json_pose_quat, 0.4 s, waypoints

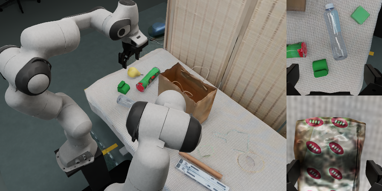R 395 49 35, 0 0 -100, -100 -10 0, 85. L 395 335 377, 0 0 -100, -98 -19 0, 85. Camera -82 -411 1170, 38 51 -77, 80 -60 0
{"right": {"position": [0.395, 0.049, 0.035], "rotation": [0.002, 0.740, -0.672, -0.001], "gripper": 0.085}, "left": {"position": [0.395, 0.335, 0.377], "rotation": [0.002, 0.772, -0.635, 0.001], "gripper": 0.085}}

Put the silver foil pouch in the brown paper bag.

{"right": {"position": [0.397, 0.052, 0.035], "rotation": [0.003, 0.742, -0.670, -0.002]}, "left": {"rotation": [0.002, 0.772, -0.635, 0.000]}}
